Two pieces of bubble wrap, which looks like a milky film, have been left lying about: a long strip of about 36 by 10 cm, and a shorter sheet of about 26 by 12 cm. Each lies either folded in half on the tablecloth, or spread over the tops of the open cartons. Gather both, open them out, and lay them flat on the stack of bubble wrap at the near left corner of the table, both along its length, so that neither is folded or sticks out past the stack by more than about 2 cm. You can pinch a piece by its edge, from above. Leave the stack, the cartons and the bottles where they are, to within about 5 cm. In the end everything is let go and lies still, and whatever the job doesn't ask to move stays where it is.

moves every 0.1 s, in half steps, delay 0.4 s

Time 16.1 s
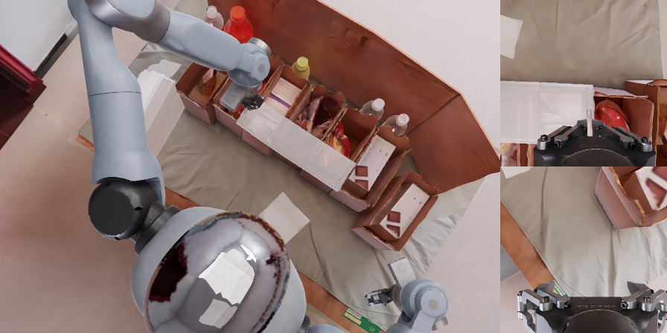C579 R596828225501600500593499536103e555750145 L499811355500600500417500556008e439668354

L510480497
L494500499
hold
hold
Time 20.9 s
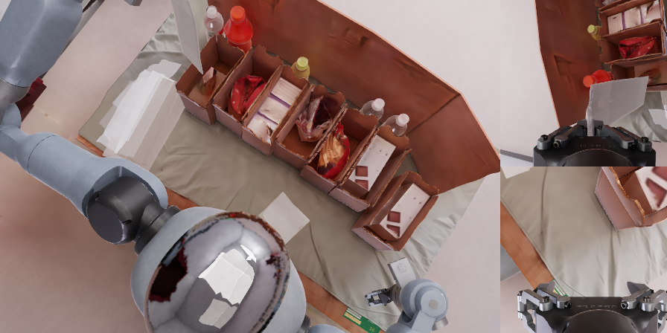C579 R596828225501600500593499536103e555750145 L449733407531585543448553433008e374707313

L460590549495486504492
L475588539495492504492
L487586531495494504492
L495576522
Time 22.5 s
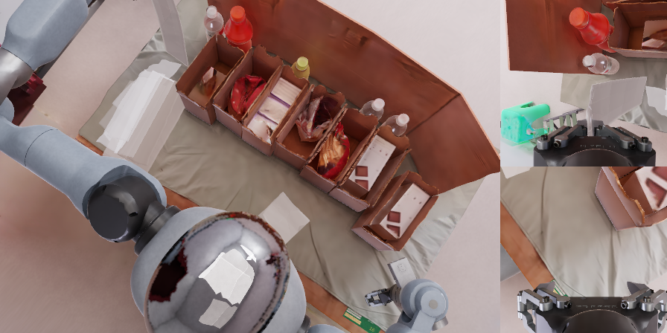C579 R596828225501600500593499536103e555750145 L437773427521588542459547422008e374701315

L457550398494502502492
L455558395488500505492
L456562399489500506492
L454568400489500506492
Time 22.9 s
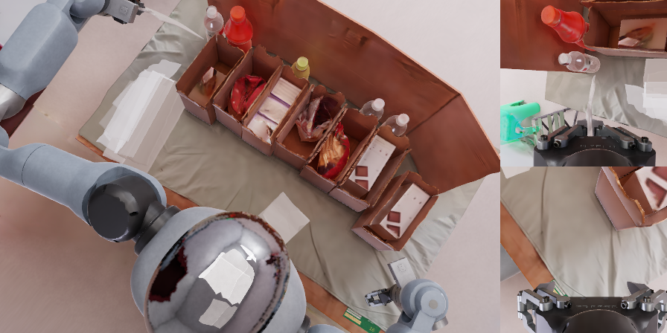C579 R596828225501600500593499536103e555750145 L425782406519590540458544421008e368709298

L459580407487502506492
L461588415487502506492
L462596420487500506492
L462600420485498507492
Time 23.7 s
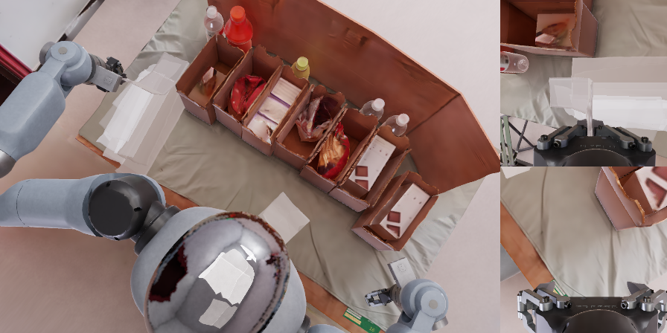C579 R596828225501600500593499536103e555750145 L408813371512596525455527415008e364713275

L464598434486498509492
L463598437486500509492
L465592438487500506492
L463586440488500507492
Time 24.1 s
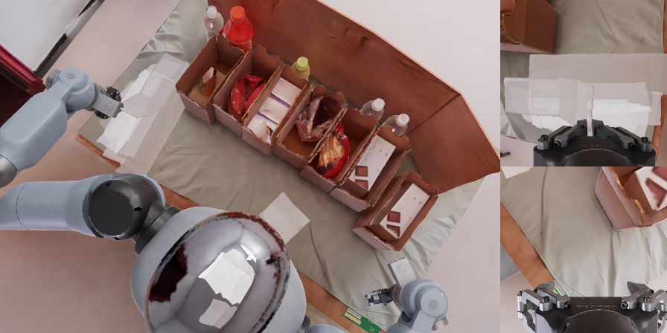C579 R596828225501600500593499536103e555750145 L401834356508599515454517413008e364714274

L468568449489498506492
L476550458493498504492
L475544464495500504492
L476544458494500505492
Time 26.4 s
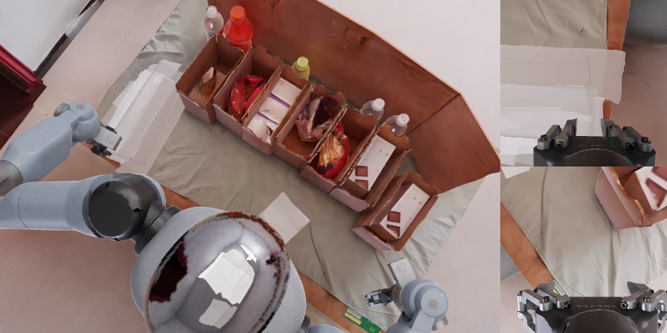C579 R596828225501600500593499536103e555750145 L395850333498600501449500414035e365715277

L645494471500554497500
L643498460499556493500
L642498458500556487500
L638500451499556486500
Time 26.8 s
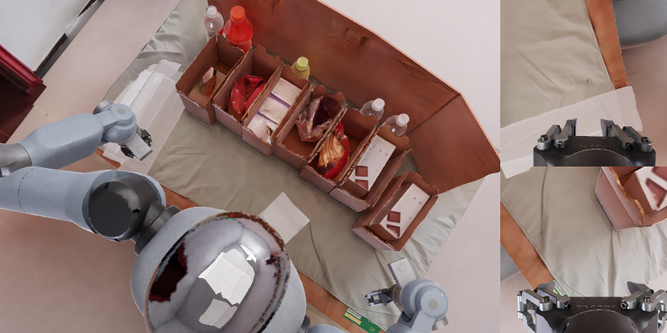C579 R596828225501600500593499536103e555750145 L424846330499600500419499441035e367714290

L638502448497556487500
L640504446498556488500
L640502449500556487500
L639502445499556486500
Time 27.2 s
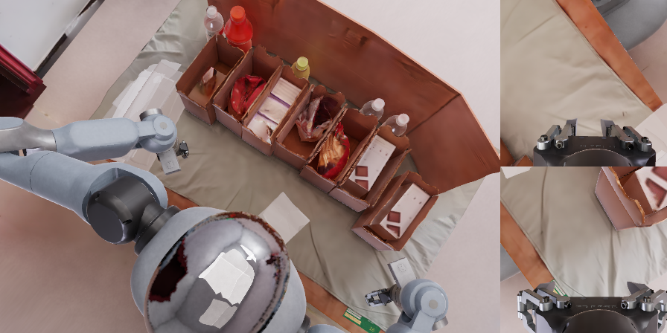C579 R596828225501600500593499536103e555750145 L455847320505600499401505484035e376728301

L637504449497556487500
L634506449498556488500
L634504452500554487500
L631506448498554488500e608552549
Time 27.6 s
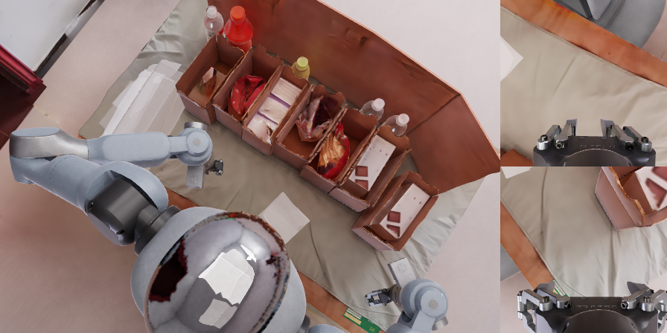C579 R596828225501600500593499536103e555750145 L479848310512599495403512521035e387745302

L631506451498556488500e618538561
L577504477501534494500
L523502494502508499500
L496504501
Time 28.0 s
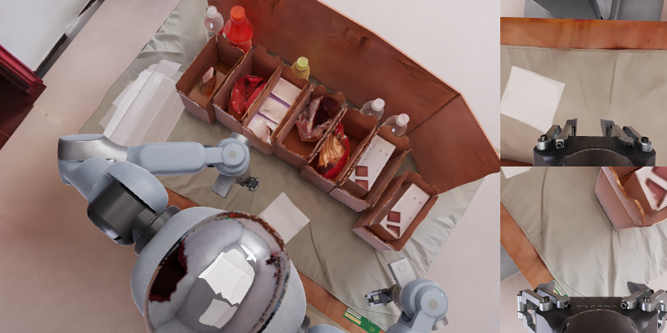C579 R596828225501600500593499536103e555750145 L507849298516598487421521558035e404759305

hold
hold
L499500496
hold
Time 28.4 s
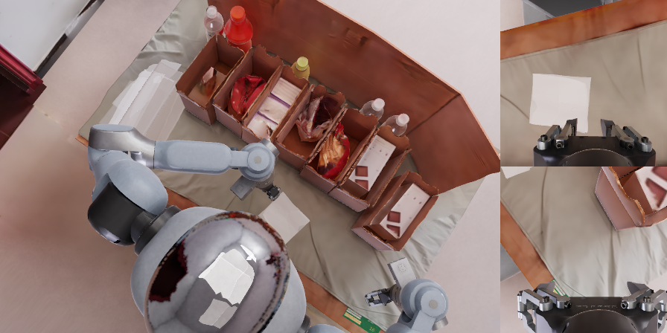C579 R596828225501600500593499536103e555750145 L517849296517598485431522569035e416763311

hold
hold
hold
L507544486
L512588474
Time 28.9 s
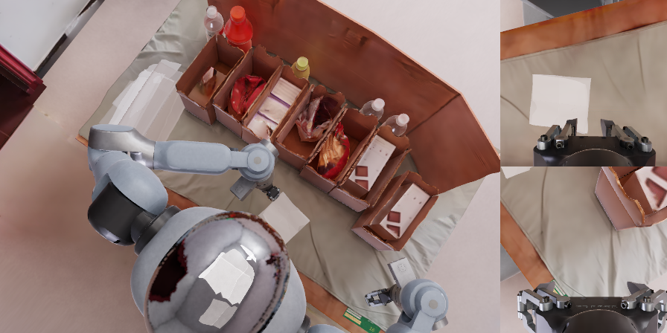C579 R596828225501600500593499536103e555750145 L517849296517597485431522569035e416763310

L504582471e528508508
L499554486e524494529
L505532506
L503528503
L504516499500500500464e513496515
L503506500500498500464e510494518
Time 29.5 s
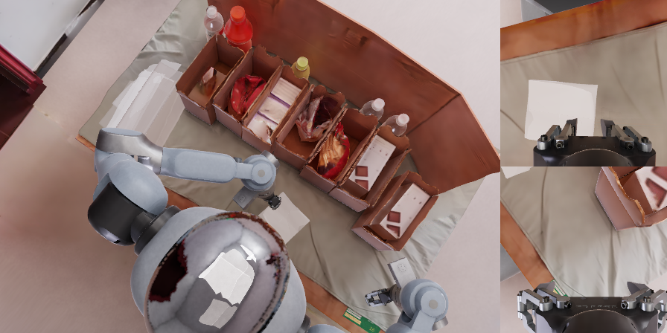C579 R596828225501600500593499536103e555750145 L519864291517597485431523569035e420765310

L502500506500500500477
L500500503500500500492
L500500503500500500492
L500500503500500500492
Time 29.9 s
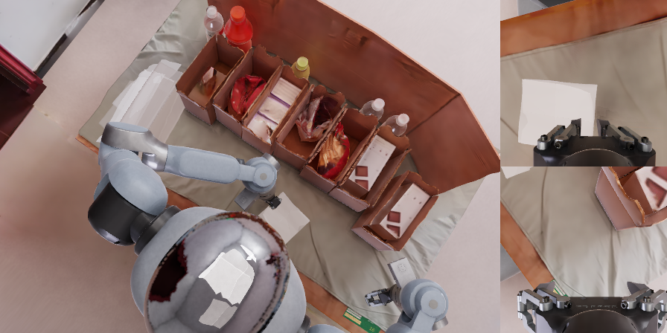C579 R596828225501600500593499536103e555750145 L519866291517597485431523569008e422764313

L504478499
L507456496
L521426488
L527410480e516486531
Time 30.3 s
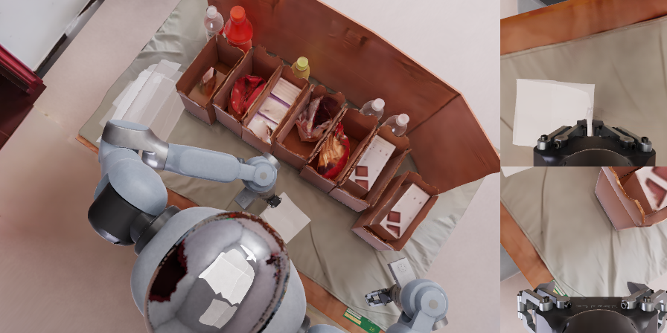C579 R596828225501600500593499536103e555750145 L519867291517597485431523569008e422764314

L524440485e516488528
L512478498
hold
hold
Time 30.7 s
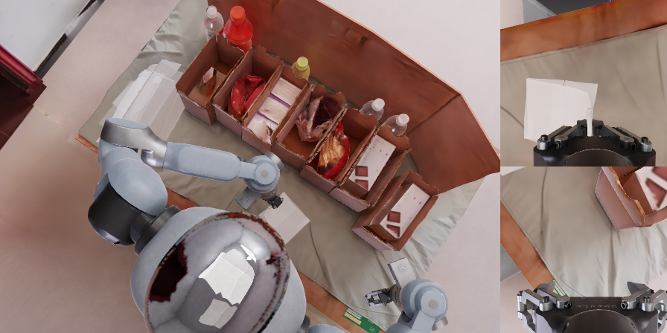C579 R596828225501600500593499536103e555750145 L521854288516597484430522568008e422763315

hold
hold
hold
L491532508
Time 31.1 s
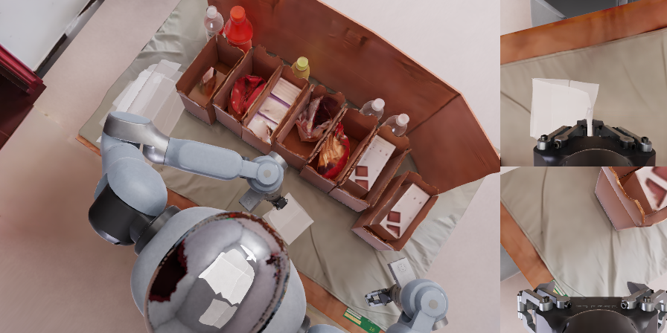C579 R596828225501600500593499536103e555750145 L523851288517597485431523569008e423762318

L483564517
L473568517
L479554515e504492515
L491534508e511490519
L495524509
L501510502500500500528
L500504500500500500528
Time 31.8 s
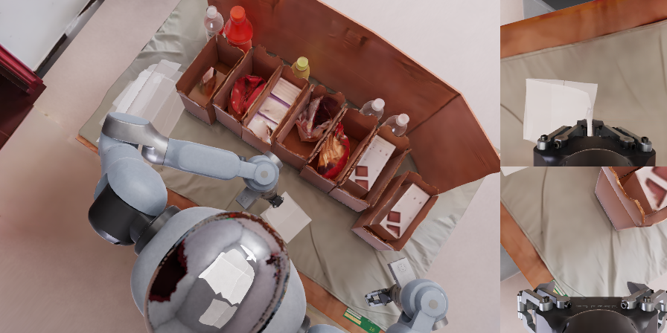C579 R596828225501600500593499536103e555750145 L520863290517597484431523569008e423761318

L504500499500500500522
L504500499500500500507
L504500499
hold
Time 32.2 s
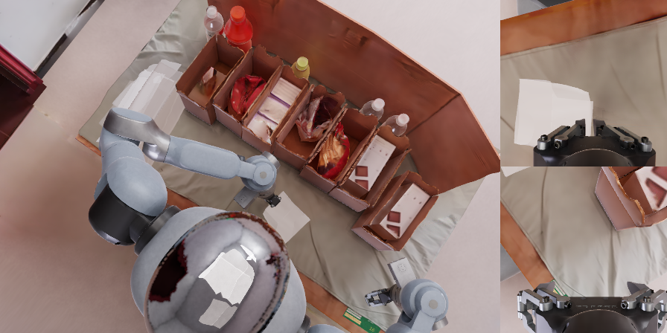C579 R596828225501600500593499536103e555750145 L519865291517597485431522569032e424761320

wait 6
L500500500500500500464
L500500500500500500464
L500500500500500500476
L500500500500500500493e504496507
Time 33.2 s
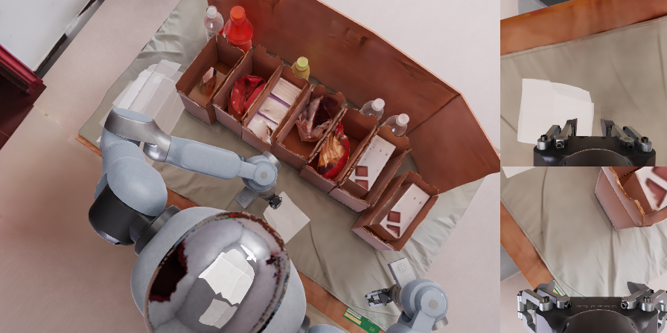C579 R596828225501600500593499536103e555750145 L519866291517597485431522569035e424761320

L500500500500500500492e504496507
L498502501500500500492
hold
hold
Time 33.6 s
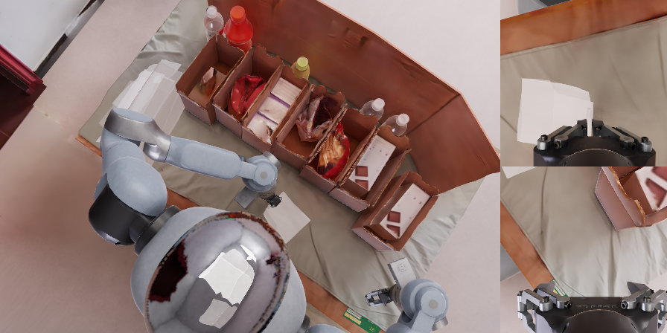C579 R596828225501600500593499536103e555750145 L520865291517597485431523569008e424761320

hold
hold
hold
L503478497
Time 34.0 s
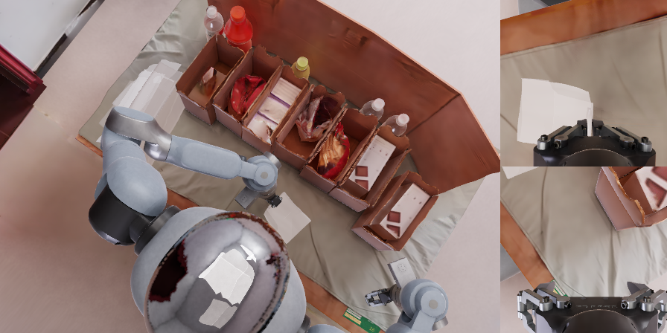C579 R596828225501600500593499536103e555750145 L520866291517597485431523569008e424760320

L506456495
L521426488
L529408479
L526438484
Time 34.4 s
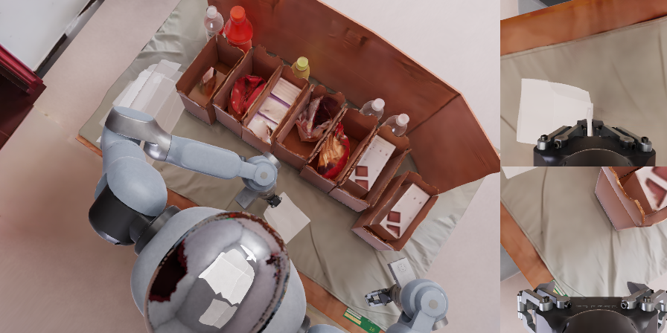C579 R596828225501600500593499536103e555750145 L519865291516598485431522569008e424760321

L515478493e508496509
L503498497e505496509
hold
hold
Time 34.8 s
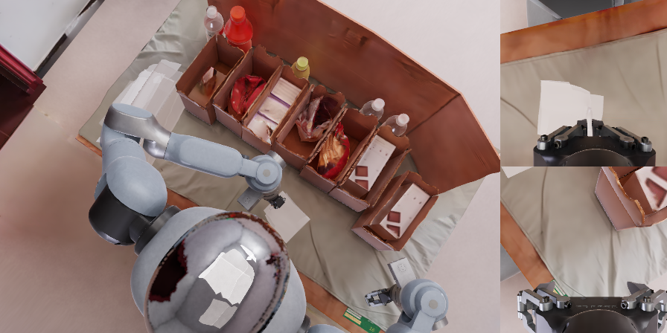C579 R596828225501600500593499536103e555750145 L522851288517597485431523569008e425759322

hold
hold
hold
hold
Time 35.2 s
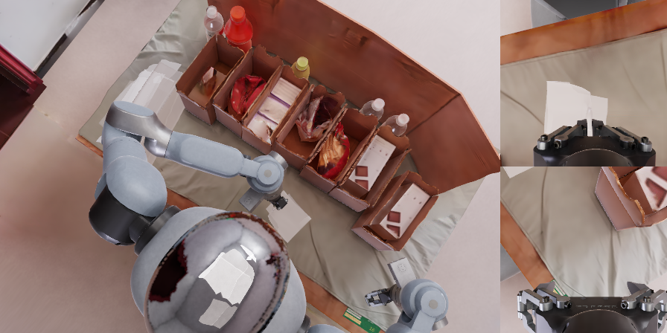C579 R596828225501600500593499536103e555750145 L523851288517597485431523569008e425758323

hold
hold
hold
hold
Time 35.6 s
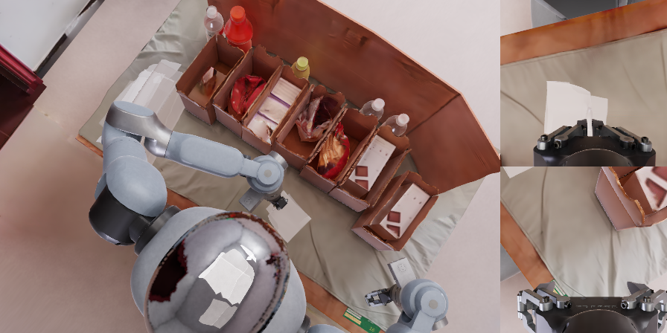C579 R596828225501600500593499536103e555750145 L523851288517597485431523569008e425758323

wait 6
L502486499501498502492
L503472497503496503492
L503450497503492503492
L500436503505490503492
L490420510505488503492
L480410517504486505492e497468537
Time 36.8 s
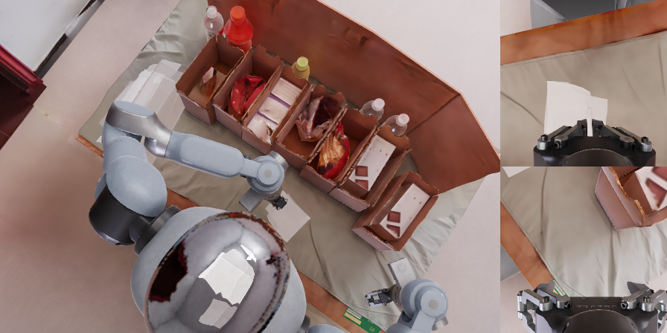C579 R596828225501600500593499536103e555750145 L522848288515598486429521568008e425758323

L470394527505482503492e491452549
L464384535508480504492
L448388543505476503492
L437396555503474500492e438396557
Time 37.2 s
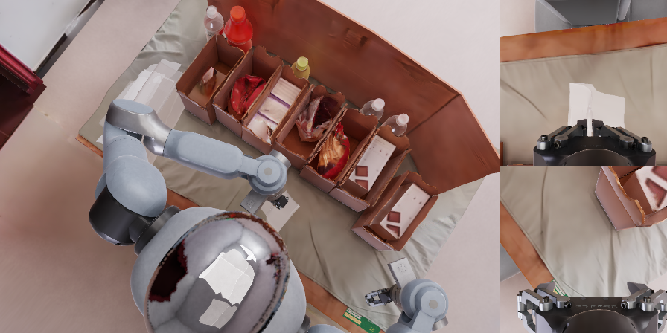C579 R596828225501600500593499536103e555750145 L519833289511599490422515561008e425755327

L421416571504468499492
L418428570503464497492
L409446572502456496492
L406458575502452493492e370344459
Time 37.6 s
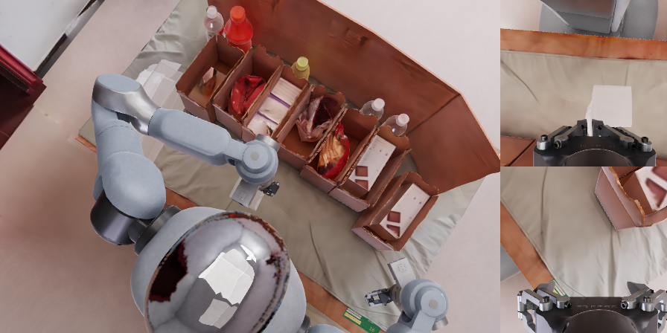C579 R596828225501600500593499536103e555750145 L505809301509599495410510542008e413737335

L396474581502448496492e379322439
L392486586503444495492
L387496589504444492492
L382502587504444492492
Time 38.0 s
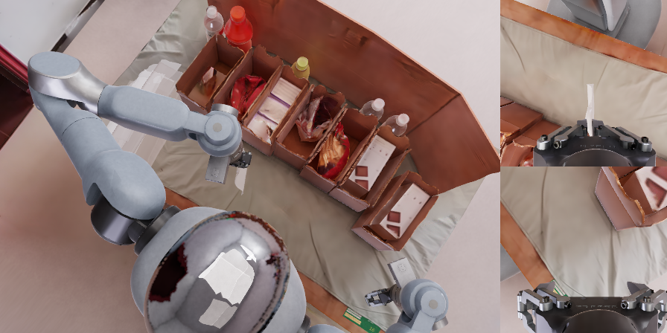C579 R596828225501600500593499536103e555750145 L486799316514599499402514510008e391707331

L378506591505444493492
L378506591505446493492e510380443
L378504591506450492492e518400456
L375504590508452494492
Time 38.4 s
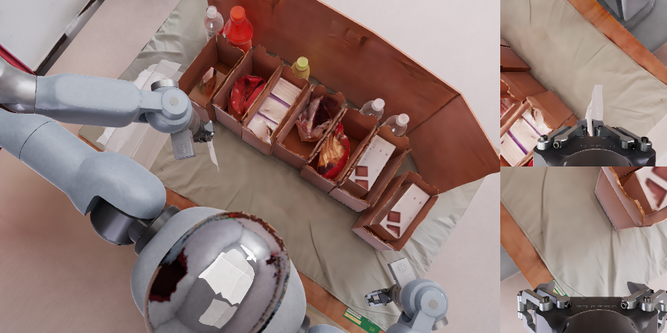C579 R596828225501600500593499536103e555750145 L467797331520598507406521475008e378676318

L388504593508454494492
L405500602509458492492
L433498610509464492492
L449500615511468494493e498518517
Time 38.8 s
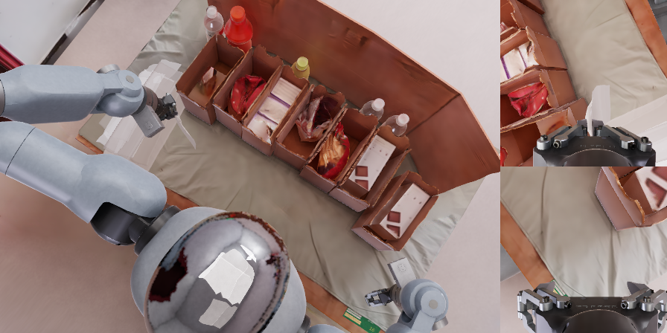C579 R596828225501600500593499536103e555750145 L443798349522596519423529443008e377656307

L483500618512474493492e498534533
L500500619511476494492
L522498611508484494493
L534496607509490495492
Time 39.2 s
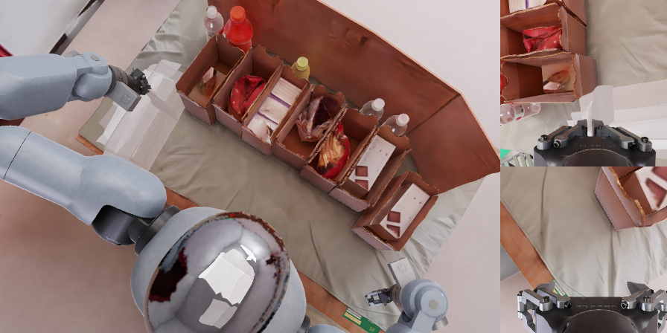C579 R596828225501600500593499536103e555750145 L430798370522593530444537426008e377657305

L537496589507492496493
L537498573506494498492
L526496556506496498492
L519496542
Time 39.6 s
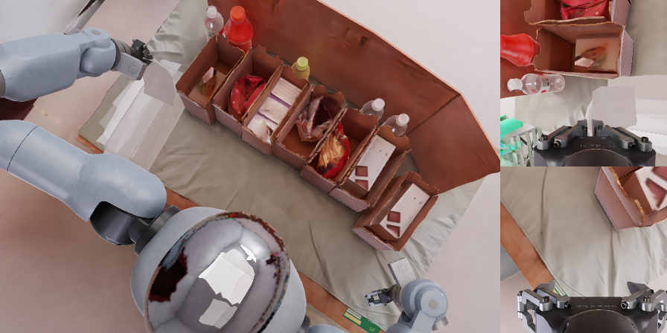C579 R596828225501600500593499536103e555750145 L433798392521590538455544422008e376666312

L506498523
L503498510
hold
hold
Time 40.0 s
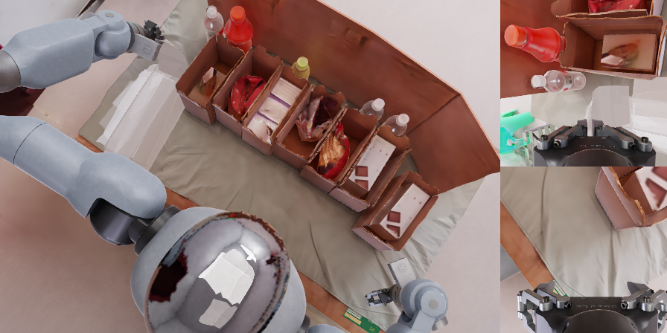C579 R596828225501600500593499536103e555750145 L439798403521589541458546422008e377674317

hold
L478518461498498501493
L458536418
L445556387491500505493
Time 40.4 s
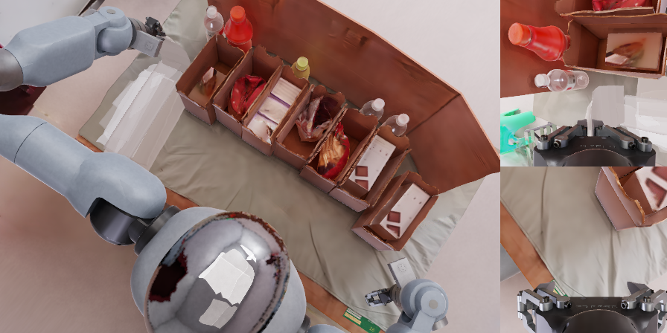C579 R596828225501600500593499536103e555750145 L440798404521588542458547422008e377674317

L448558384488502505493
L449560389487502506493
L447564388484500508493
L451574397481500508493e515500524
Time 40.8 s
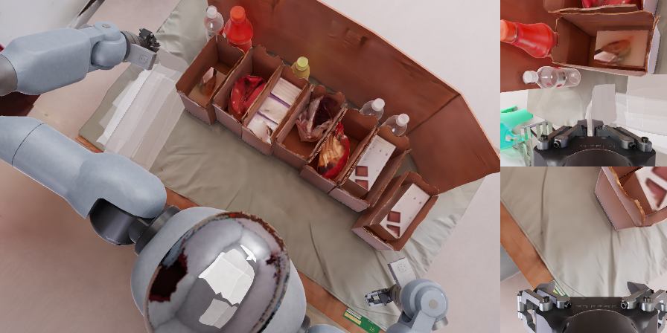C579 R596828225501600500593499536103e555750145 L431805389520589540458545421008e377670315

L452584405482500510493e515518534
L456594412482500510493
L457598414482500510493
L455596423482500510493
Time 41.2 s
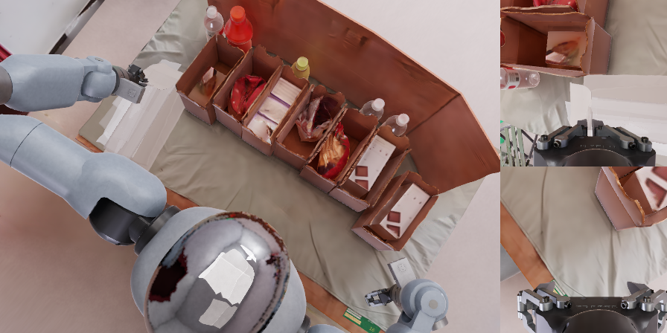C579 R596828225501600500593499536103e555750145 L422817370515594531456535417008e378668316

L456594425482500510493
L457594429482500510493
L457594426481500511493
L458580436485500510493
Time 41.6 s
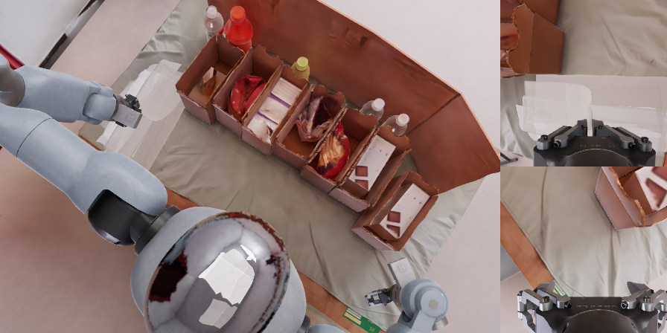C579 R596828225501600500593499536103e555750145 L414837352509598519454521414008e380677322

L461566444488500507493
L465552451489500506493
L472544453491500505493
L480524473495500504529
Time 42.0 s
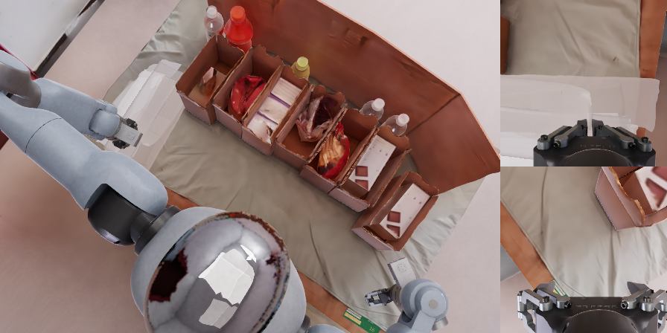C579 R596828225501600500593499536103e555750145 L407855338503600506453507412008e381691326

L491508489498500501529
L497500500500500500522
L499500498500500500507
hold
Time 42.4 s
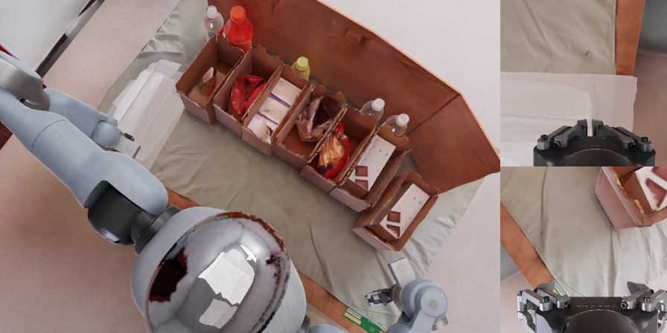C579 R596828225501600500593499536103e555750145 L402864329500600500453500412012e382698327

hold
hold
hold
hold
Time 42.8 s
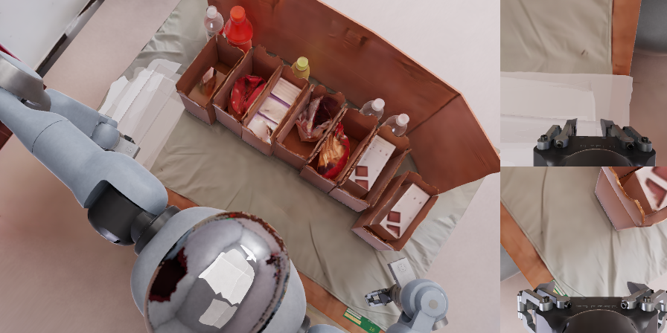C579 R596828225501600500593499536103e555750145 L401864329500600501453500412035e382699327

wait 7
L501462502
L500422503
L505406512500500500520
L517410512499500498520
L522412518500500497537
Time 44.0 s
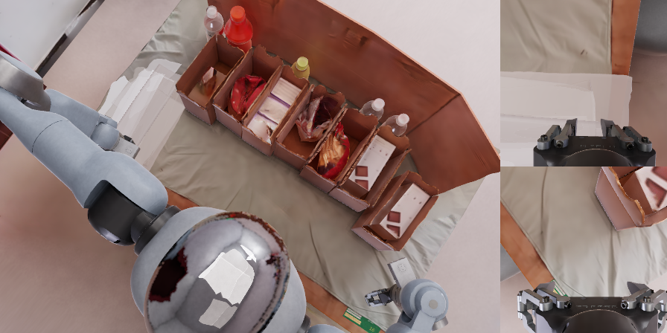C579 R596827225501600500593499536103e555750145 L401861328500600500453500412035e381695326

L521410522502500499527
L521410522500500500540
L521412522499500498528
L517448514500500497517e513452494
